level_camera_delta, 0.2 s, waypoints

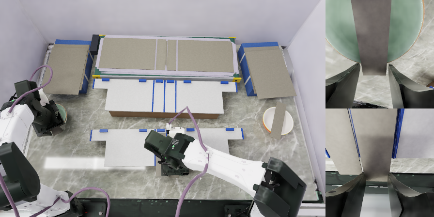R 38 835 132, 0 100 9, 100 0 4, 37. L -408 845 293, -11 97 20, 88 1 48, 49. Camera 914, 0 91 41, 100 0 0

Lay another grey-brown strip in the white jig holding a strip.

R501499501501501499493 L500500500500500500499
